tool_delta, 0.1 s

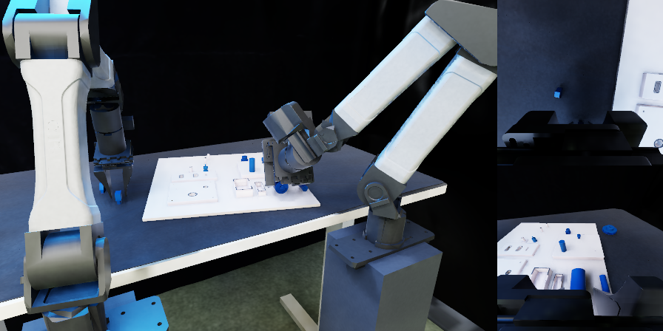R 76 316 721, -17 47 86, 98 2 19, 57. L -301 318 688, -7 97 24, 96 0 27, 28. Camera 344, 0 35 94, 100 1 0

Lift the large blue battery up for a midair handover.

R500498502501500498499
